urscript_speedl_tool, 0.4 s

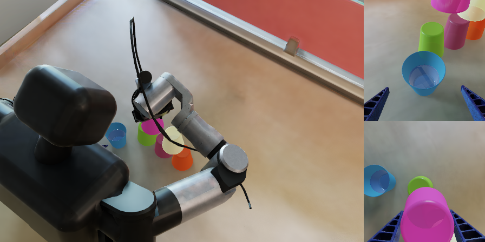R -105 1104 674, -18 90 39, 92 1 40, 62. L -288 1192 652, 79 52 33, 39 -1 -92, 102. Camera 1300, 0 86 51, 100 0 0

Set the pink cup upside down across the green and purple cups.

speedl(in_tool([0.000, -0.003, 0.004, -0.01, 0.00, -0.01]), a=5) # right
rq_move(113) # right
speedl(in_tool([-0.013, 0.004, -0.001, -0.01, -0.01, 0.01]), a=5) # left
rq_move(0) # left
